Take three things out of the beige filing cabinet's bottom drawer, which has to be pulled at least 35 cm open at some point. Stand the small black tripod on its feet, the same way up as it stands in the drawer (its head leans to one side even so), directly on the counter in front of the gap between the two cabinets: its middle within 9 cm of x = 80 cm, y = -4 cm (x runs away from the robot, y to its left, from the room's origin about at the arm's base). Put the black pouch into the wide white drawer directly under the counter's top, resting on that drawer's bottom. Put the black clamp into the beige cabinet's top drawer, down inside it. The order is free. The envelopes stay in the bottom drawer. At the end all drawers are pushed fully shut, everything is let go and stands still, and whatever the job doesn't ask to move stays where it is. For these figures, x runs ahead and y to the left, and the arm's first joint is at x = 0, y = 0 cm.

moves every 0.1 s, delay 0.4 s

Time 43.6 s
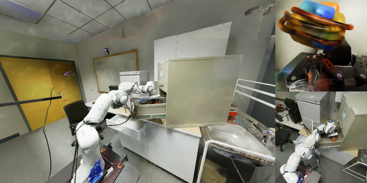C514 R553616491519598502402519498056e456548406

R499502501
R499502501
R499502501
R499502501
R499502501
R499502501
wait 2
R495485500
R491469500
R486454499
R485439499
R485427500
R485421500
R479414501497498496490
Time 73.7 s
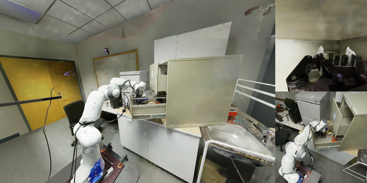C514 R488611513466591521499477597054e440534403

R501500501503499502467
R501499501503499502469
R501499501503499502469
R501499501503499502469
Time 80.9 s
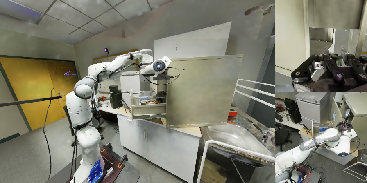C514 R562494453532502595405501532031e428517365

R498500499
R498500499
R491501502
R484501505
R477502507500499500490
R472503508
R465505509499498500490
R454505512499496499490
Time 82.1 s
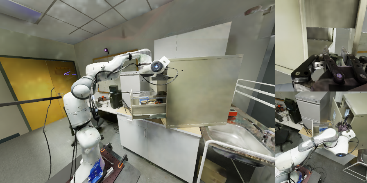C514 R560493452534500594406499534031e424517362

R405505512498491498490
R402505511499491498490
R400505511499492498490
R400505510499492499490
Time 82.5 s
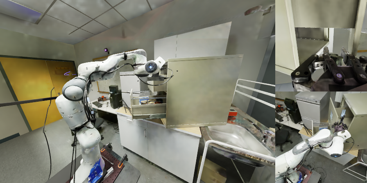C514 R550494452534500594406498534031e417516355

R400505510499492499490
R400505509498492499490
R401505509498492499490
R402505508498493499490
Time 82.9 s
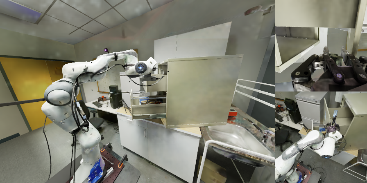C514 R532493452531500595405499531031e406517345

R403505508498493499490
R404505507498494499490
R423505508498494499490
R443505508498495499490
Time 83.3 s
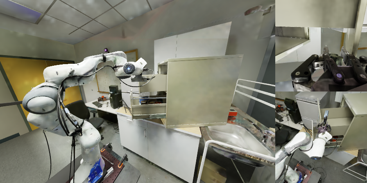C514 R512493452529500596404499529031e395521334

R468505502498496499490
R488505496498497499490
R502505491498498499490
R509505486498498499490
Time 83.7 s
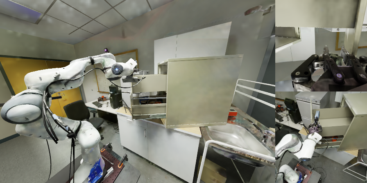C514 R493493452526499597403499526031e385526327

R509504487
R507503490
R503502495
R501502498
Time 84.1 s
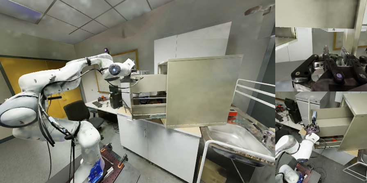C514 R490494451524499597403499524031e383528325

hold
hold
hold
hold
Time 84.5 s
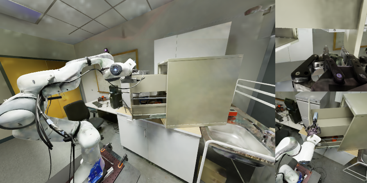C514 R492494448523500597403499523031e383528324

hold
hold
hold
R509496500497502516490
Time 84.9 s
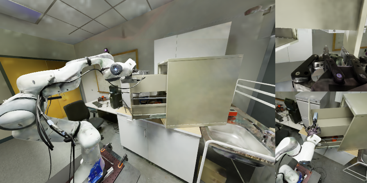C514 R492495448523501597403500523031e384528323

R518492500494505532490
R524489502492513540490
R526489504493514533490
R529490511492521534490
R532492519491522539490
R535492523490524544490
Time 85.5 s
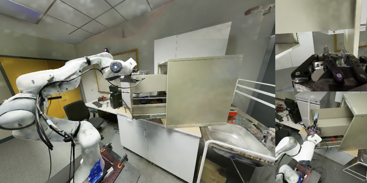C514 R492495447523507597404486524031e383528325

R532492520492519535490
R537493525492518539490
R539494529492516545490
R540497534492517552490
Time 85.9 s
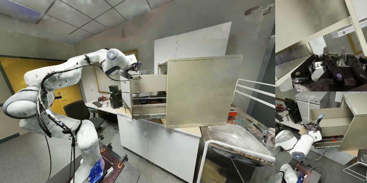C514 R496493448534525591420456542031e381524336

R543498540492517554490
R542506544492517555490
R539512547491517556490
R532521547490518556490
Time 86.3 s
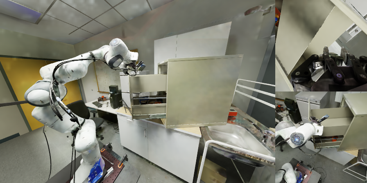C514 R501493453533548581452434558031e387519350

R526526546489519555490
R513528540488523552490
R502531534487525550490
R491533526486527545490
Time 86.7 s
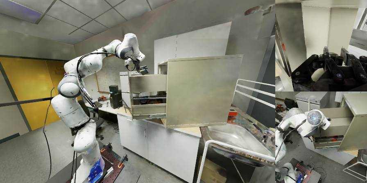C514 R507498463512569571504428569031e410516363

R485534521485527540490
R485531516486526533490
R486529513487525528490
R491527510491518519490
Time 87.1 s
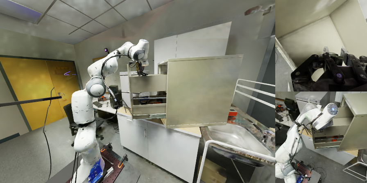C514 R508510473487578561554453570031e432520375

R493527509494512513490
R495528508497507508490
R496527509499505504490
R496519506500503502490
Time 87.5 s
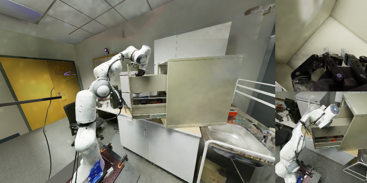C514 R504520478476580554580485558031e436522378

R496511504
R497505501
R498501501
R499501501502502501525
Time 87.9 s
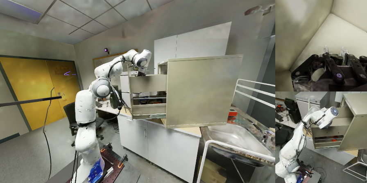C514 R503527480473581552585494553031e436522378

R500501502502502501525
R500501502502501501525
R499502501501501501518
R499502501501500502509
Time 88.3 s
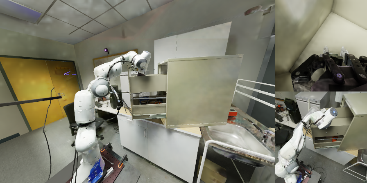C514 R502529481473581552585495553031e434521378

R499502501
hold
hold
hold
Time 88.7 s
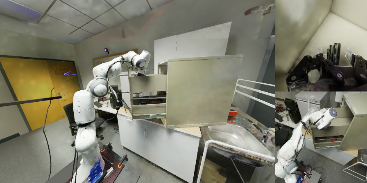C514 R502529481475581553586494551056e433520377

hold
hold
hold
hold
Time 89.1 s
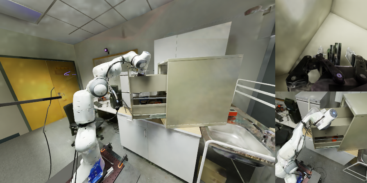C514 R502529481473580553586495551056e433520377

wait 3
R503485496
R505470492
R509458488502496494500
R513453486504492489500
R518454487509483478491
R523457488512476469491
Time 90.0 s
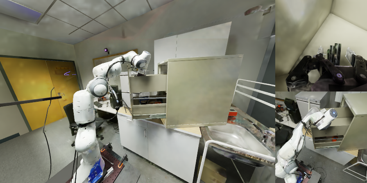C514 R502528481473580554586494551056e433521377

R525460487514470460486
R526461485516468454493
R522460479514471451494
R514459472512475449500
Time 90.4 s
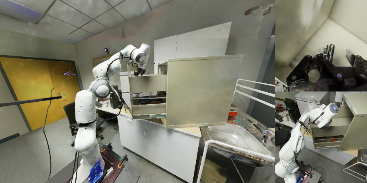C514 R504514477479579557579479558050e436522377

R499450465505485460500
R487443460498494470500
R471438466493504474493
R462436475490510473493
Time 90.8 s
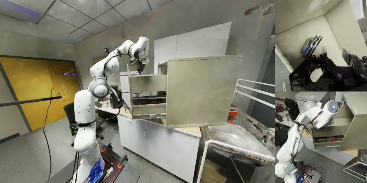C514 R512501473496575566541441569040e434521375

R448442488488515473490
R438448497488518473495
R433462501487519475492
R433474502487520477500
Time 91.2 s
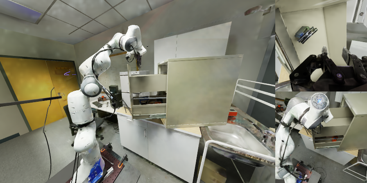C514 R508483464516572568514430570035e426518371

R434492501484520480493
R434508500482521483500
R436525499480522482491
R439537500478524480495
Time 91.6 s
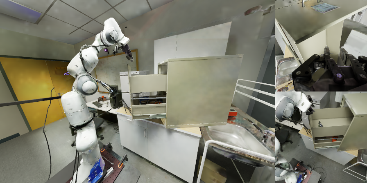C514 R488468463545571554508437577025e415516371

R453550498477522477492
R464559496477519475500
R484567492476512476493
R498572486475507478495
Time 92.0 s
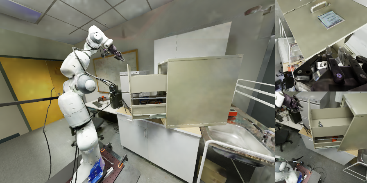C514 R466470465565569531512450586017e405516372

R514571484476500480492
R526570482477494482495e460510448
R538557480480492483495e466511450
R545546479482490484500
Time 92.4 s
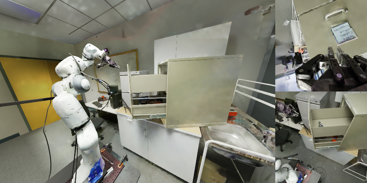C514 R452488468580560506516469593008e396516368

R546528479487492486500
R544515483490493487500
R535504487493495490500
R528498491495496492500
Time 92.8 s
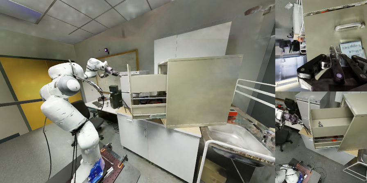C514 R458510469587549499509487599001e388518358

R521495493497497494500
R517493495497497495500
R516492496498498496500
R516492496498498497500
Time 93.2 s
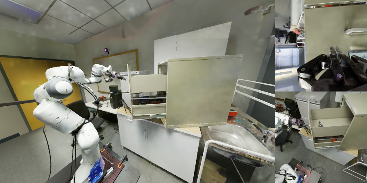C514 R471517466591541499503494600000e385519352

R520491497498498497500
R524492498497498497500
R533492499497498496500
R546492500497498496500
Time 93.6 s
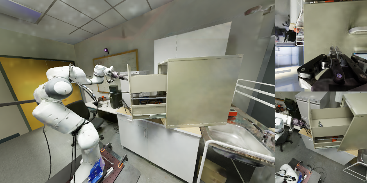C514 R475517465592540500502495600000e385519351

R569492500498498496500
R588492501497499496500
R605492501497499496500
R614491501497500497500
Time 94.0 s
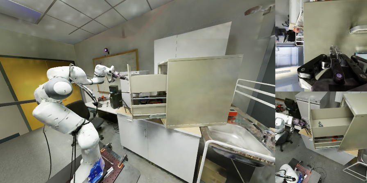C514 R477517465592540500502495600000e386519351

R617491502497500497500
R617491502496501497500
R616491502496501497500
R615491502496501497500
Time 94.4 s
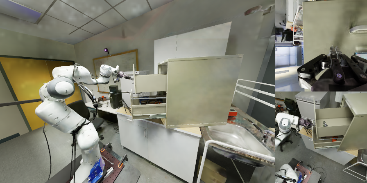C514 R494517465592539502500494600000e390518354

R614491502496501497500
R615491502496500497500
R612491502497500497500
R610491502497500497500
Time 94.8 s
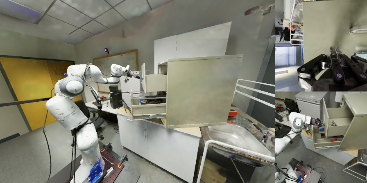C514 R521517465592539502500494600000e401516362

R598491502496500497500
R587491501496500496500
R569491501496500496500
R554491501497500497500
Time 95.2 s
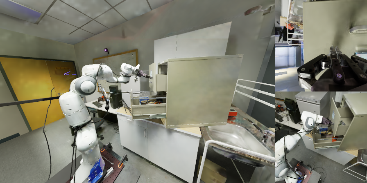C514 R546517466592540502500494600000e416516371

R542491500497500497500
R534491500497500497500
R530491500497499497500
R528491500497499497500
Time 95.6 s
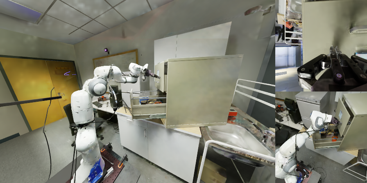C514 R566517466592540502501494600000e429519378

R527491500497499497500
R527491500497499497500
R527491500497499497500
R527491500497499497500
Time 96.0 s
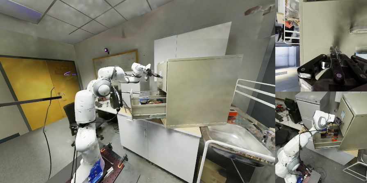C514 R572517466592540501501494600000e434522380

R524491500498499497500
R523492500498499497500
R523492500498499497500
R523491500497499497500
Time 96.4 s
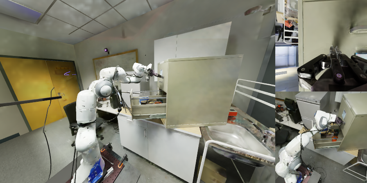C514 R574517466592540501501495600000e436523381

R517492500497499497500
R512492500497499496500
R512492500497499496500
R512492500497499496500
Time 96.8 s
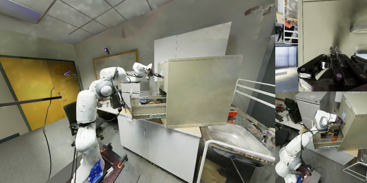C514 R574517466592540501502494600000e436523382

R512492500497499496500
R512492499497499496500
R512492500497499496500
R512492500497499496500
R512492499497499496500
R512492500497499496500
R512492500497499496500
R512492500497499496500
R512492500497499496500
R512492499497499496500
R512492500497499496500
R493492499497499497500
R475492499497499497500
R448496504494501504500
R423501509491503511500
R407508518487505517500
R402512525483506520500
R406514530482506520500
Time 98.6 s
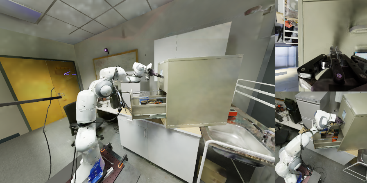C514 R573516467592540501501495600000e435522382

R415515535483506520500
R422516539488506517500
R428516542492507514500
R431517541495507509500
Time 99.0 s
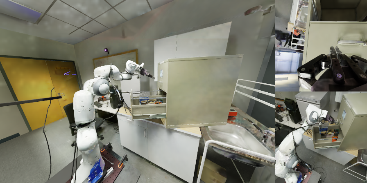C514 R546519472584554490508506600000e428521383

R429518540498507505500
R427523537499507501500
R425525534499506499500
R426531530498505497500
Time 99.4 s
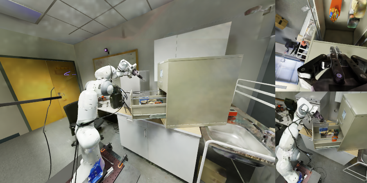C514 R519524482572566479511519597000e427525394

R427535527497504496500
R432543524497502494500
R436549521496501492500
R446557519500498488500
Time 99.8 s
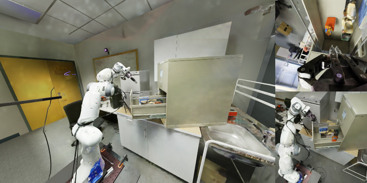C514 R495533493568569474515521597000e424529404

R453562517503496485500e480486482
R470563516509493480500e482478468
R484561510514491478500
R502552502517490476500
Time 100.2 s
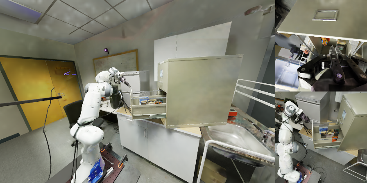C514 R474547502569567473516522596000e419531408

R515542497519489474500
R524527492517490475500
R527517491515490476500
R526505490510492482500
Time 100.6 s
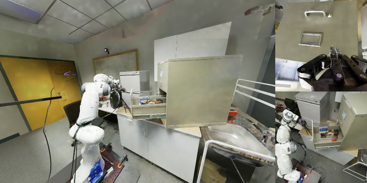C514 R462569512579559483513511598000e415528405

R524498492507494488500
R520492494504495493500
R518489497503496495500
R516489498502496496500
